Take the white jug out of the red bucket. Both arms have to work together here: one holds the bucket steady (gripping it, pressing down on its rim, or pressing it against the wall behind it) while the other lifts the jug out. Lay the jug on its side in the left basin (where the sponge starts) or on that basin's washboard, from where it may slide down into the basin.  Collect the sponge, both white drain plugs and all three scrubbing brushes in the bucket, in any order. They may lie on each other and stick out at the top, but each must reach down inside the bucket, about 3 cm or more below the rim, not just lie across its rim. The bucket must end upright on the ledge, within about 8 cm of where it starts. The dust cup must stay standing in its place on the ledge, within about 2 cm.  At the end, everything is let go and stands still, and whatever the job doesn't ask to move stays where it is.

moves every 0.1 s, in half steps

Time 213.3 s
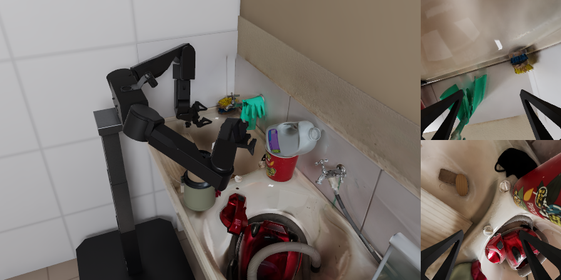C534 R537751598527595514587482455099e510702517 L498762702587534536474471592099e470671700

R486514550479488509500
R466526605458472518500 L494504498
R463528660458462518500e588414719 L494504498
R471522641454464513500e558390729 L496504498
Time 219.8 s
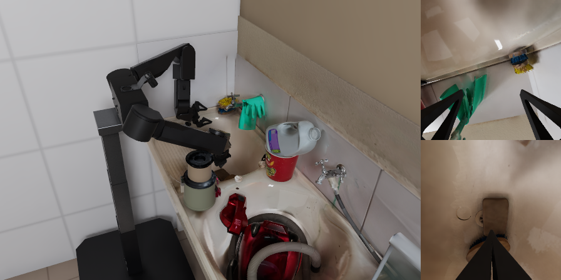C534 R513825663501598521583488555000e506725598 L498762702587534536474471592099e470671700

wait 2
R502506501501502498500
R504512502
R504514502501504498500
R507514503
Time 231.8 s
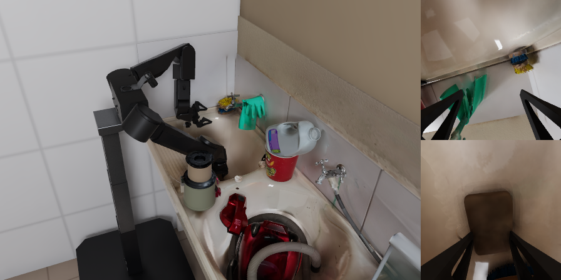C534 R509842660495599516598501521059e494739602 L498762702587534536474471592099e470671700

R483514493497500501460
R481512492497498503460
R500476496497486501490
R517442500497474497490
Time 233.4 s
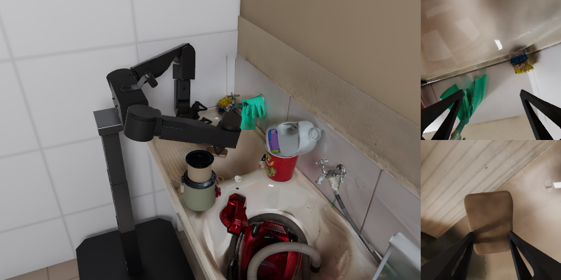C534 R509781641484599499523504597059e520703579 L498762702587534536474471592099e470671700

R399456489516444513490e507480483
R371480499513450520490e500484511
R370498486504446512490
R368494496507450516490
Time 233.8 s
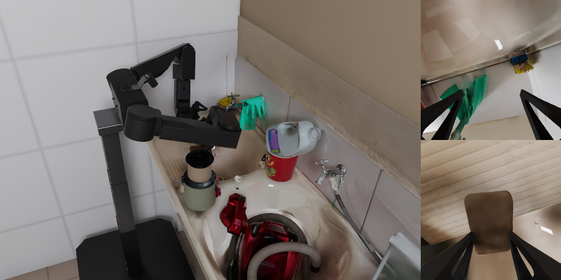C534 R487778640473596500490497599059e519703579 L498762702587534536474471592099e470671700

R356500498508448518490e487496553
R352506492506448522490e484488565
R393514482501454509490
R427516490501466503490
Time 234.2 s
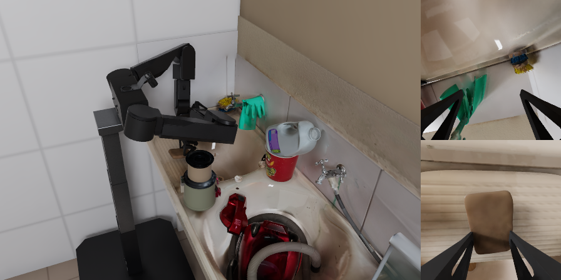C534 R462782639463592492461492592059e516705590 L498762702587534536474471592099e470671700

R451530489497476497490e479492556
R457542483493480495490e477496557
R482524486493486495490
hold
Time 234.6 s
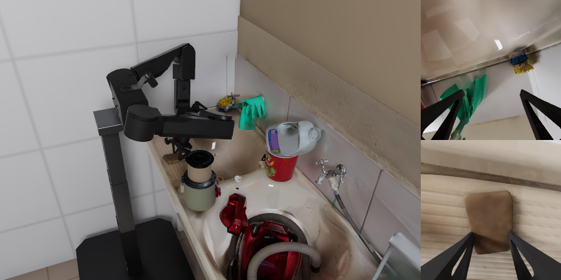C534 R455787637465593486451495587058e513705598 L498762702587534536474471592099e470671700

hold
hold
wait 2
R501498498498498499535
R501498498498498499535
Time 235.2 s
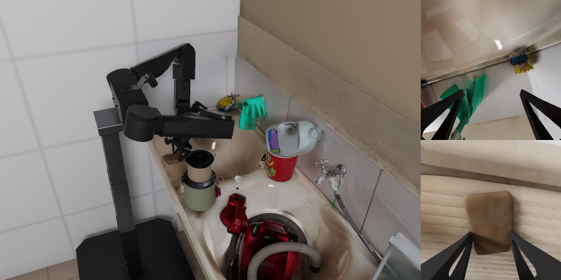C534 R455787636465592485451495587063e513705598 L498762702587534536474471592099e470671700

R502498501501500498529
R504496506503500499509
R502496505
R505498504
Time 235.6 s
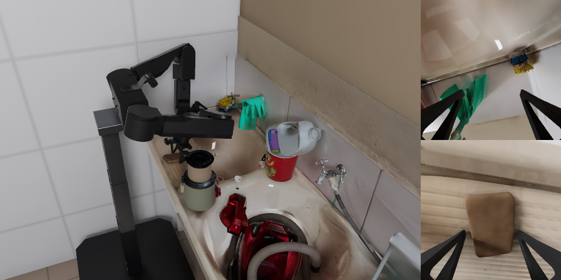C534 R455788636465592485450496587092e513705598 L498762702587534536474471592099e470671700

R503498503
R515450506500506500500
R524404510498510504500
R543410522507532494500
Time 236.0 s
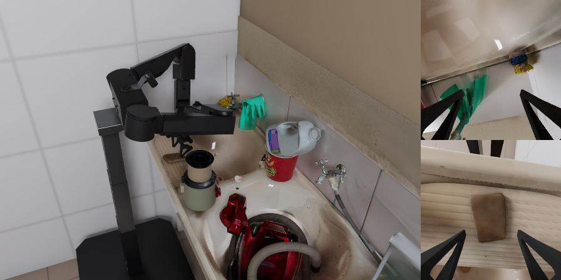C534 R457776638464592487456496590092e514697597 L498762702587534536474471592099e470671700

R554446511506554485500e527432450
R557476504506564485505e523434449
R567474495500564478505
R557478493498562484505
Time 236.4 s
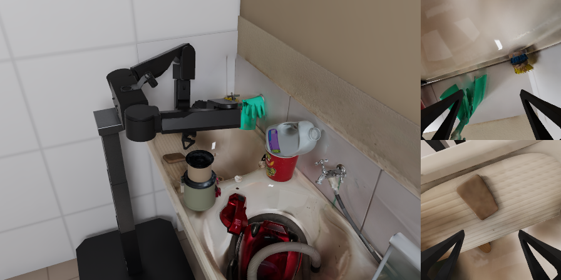C534 R467768642472596505497494600096e518685588 L498762702587534536474471592099e470671700

R552488489497560486500
R551494491494562489500
R553498487488562493500
R558510489484562496500
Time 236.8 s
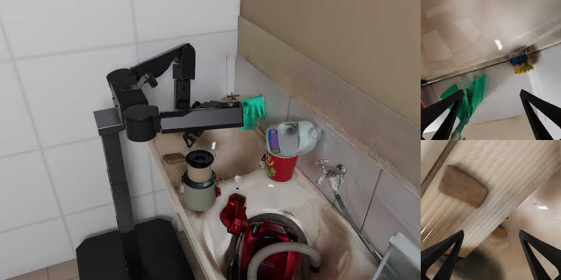C534 R478766642485598510547498588098e520680581 L498762702587534536474471592099e470671700

R561516493481564499500e507520473
R569526494478566500500e508530475
R567534499479568504500
R564536498478566506500
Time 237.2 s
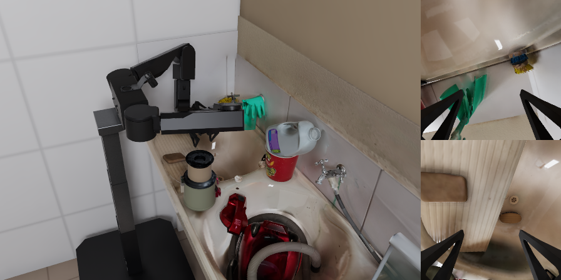C534 R491769641488599501582510557098e521683578 L498762702587534536474471592099e470671700

R565536498478566506500
R564542496476568505500e503546493
R564548496477568504500e502550496
R555558503483570504500
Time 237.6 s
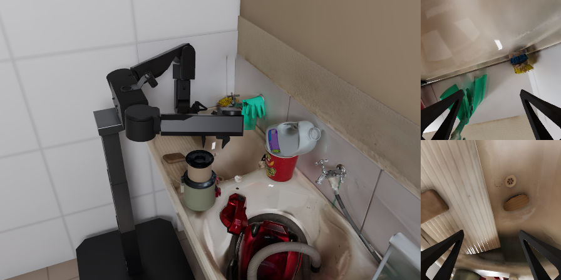C534 R504776641484598492598517509098e521689578 L498762702587534536474471592099e470671700

R559564504483568500500
R552576504483568500500
R545586512484566498500
R540590512484566498500
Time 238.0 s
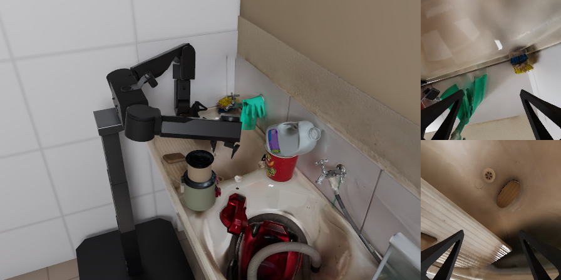C534 R516789642482598488591511459098e519698582 L498762702587534536474471592099e470671700

R543592511484568496500
R548596504485566494500
R550602499484562491500
R553614487479552483500
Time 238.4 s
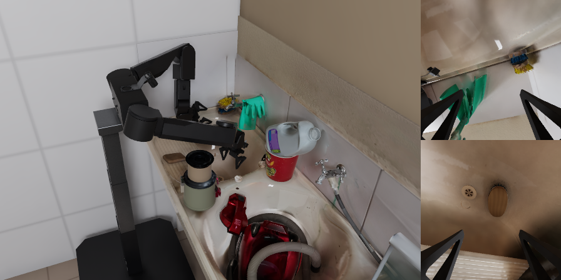C534 R527806643484598486565499424098e513711592 L498762702587534536474471592099e470671700

R552622478477544478500
R528580479484526487500
R511538479491512496500
R508508486
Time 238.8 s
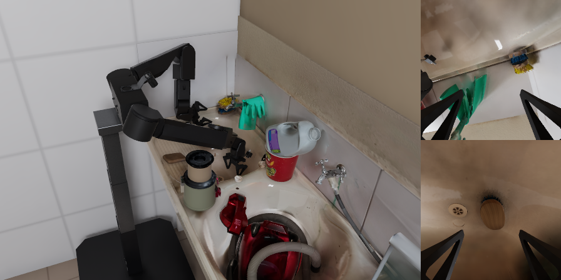C534 R530818643488597481553490416098e505721602 L498762702587534536474471592099e470671700

R507506488
R502506490
R502506490
R501506492
R500506494
R502504494
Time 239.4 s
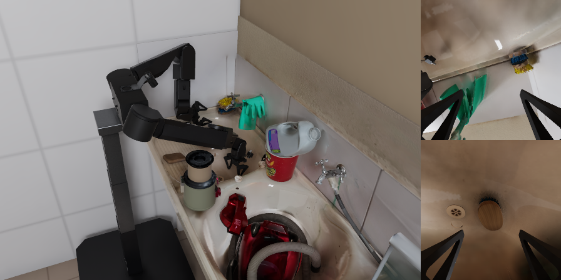C534 R532818642489597480552488415098e505721602 L498762702587534536474471592099e470671700

R500502496
R497504497
R496504498
hold
R496502498
R496502498
hold
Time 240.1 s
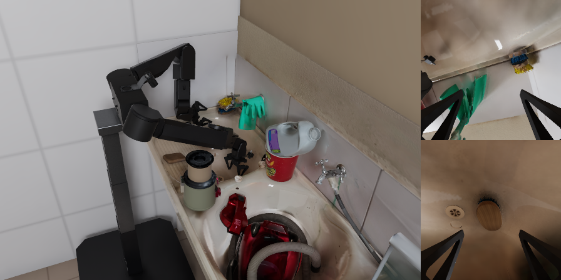C534 R532818642489597480552488415098e505721602 L498762702587534536474471592099e470671700

hold
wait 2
R491532496509488493500
R485562490519478486500
R468576478514480493496
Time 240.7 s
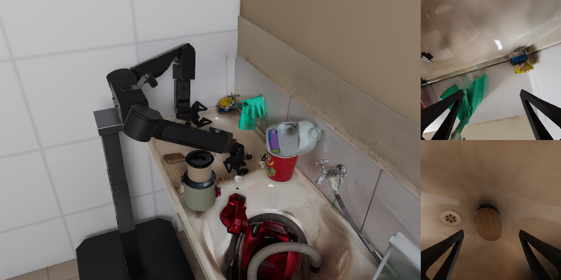C534 R532826640499599487558490419098e506725598 L498762702587534536474471592099e470671700

R467570485510482496500
R483556500509486493500
R494550498507492494500
R502532496
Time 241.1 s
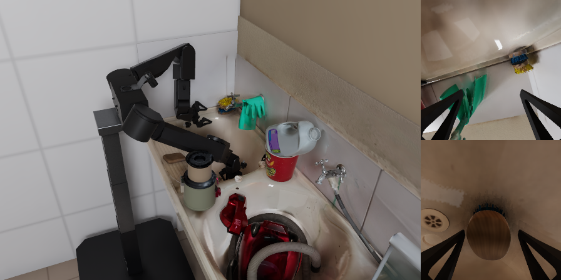C534 R529838637503600492565492424094e503732595 L498762702587534536474471592099e470671700

R502508501
R503494514501500498460
R502492516501500498460
R502492516501500498460
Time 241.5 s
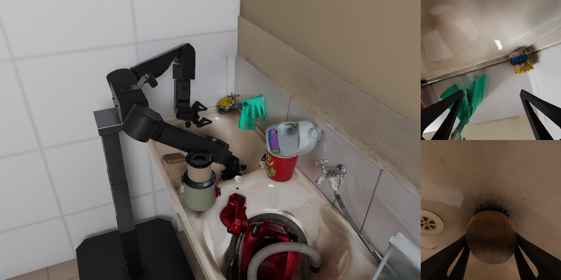C534 R528839636503600492565492424066e502734595 L498762702587534536474471592099e470671700

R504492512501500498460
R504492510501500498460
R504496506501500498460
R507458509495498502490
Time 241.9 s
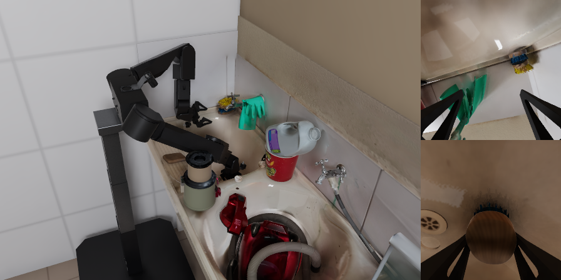C534 R528839637503599490564491424066e503732596 L498762702587534536474471592099e470671700

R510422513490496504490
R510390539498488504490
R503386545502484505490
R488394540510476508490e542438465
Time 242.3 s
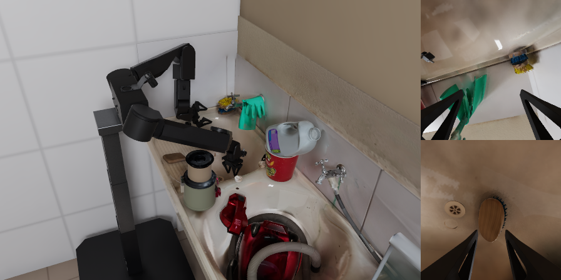C534 R529819644502599487571490430038e509720595 L498762702587534536474471592099e470671700

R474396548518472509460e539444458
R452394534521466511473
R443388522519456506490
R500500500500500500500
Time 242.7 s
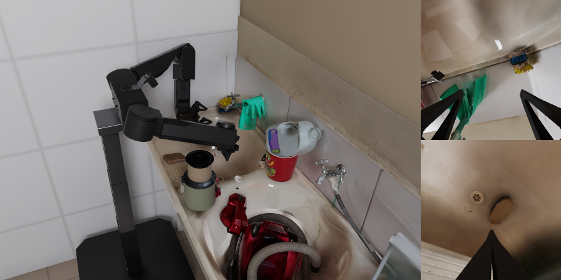C534 R523801649499600497584499446000e516710588 L498762702587534536474471592099e470671700

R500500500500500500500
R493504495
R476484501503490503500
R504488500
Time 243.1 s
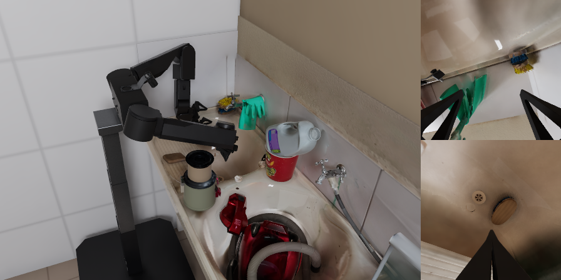C534 R521803650498600497585500447000e515710588 L498762702587534536474471592099e470671700

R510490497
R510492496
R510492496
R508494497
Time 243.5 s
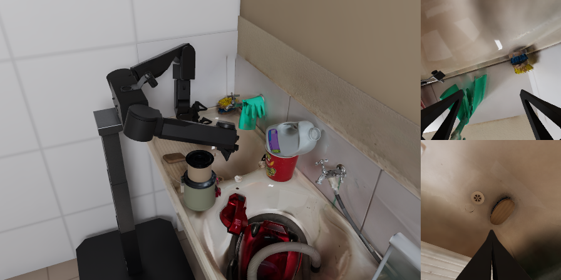C534 R522802650499600497584500446000e516710588 L498762702587534536474471592099e470671700

R503496499
hold
hold
hold
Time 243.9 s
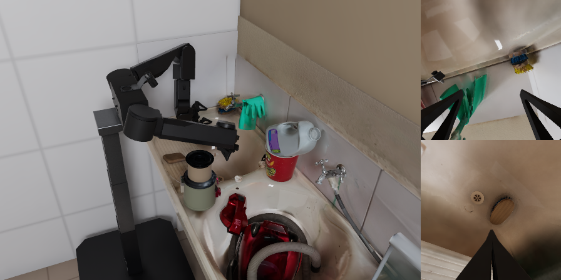C534 R522802650499600498585500447000e516710588 L498762702587534536474471592099e470671700

hold
R504516491494512500519
R509532482489522500519
R506544479487524501534
R499556476484526502521
